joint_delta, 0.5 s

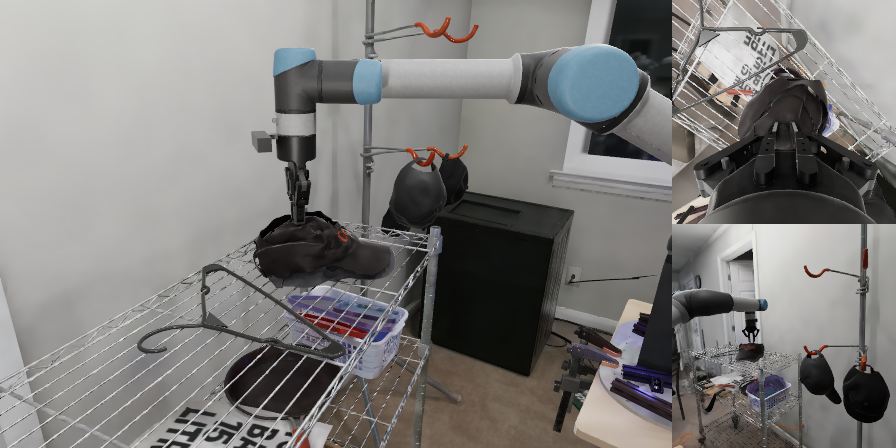R joints -146 -28 28 -90 -90 -22, 645 597 121, 0 0 -100, 83 -56 0, 19. Camera 38 1210 406, 60 -72 -34, -77 -64 0

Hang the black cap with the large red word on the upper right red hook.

R494373543531509494482
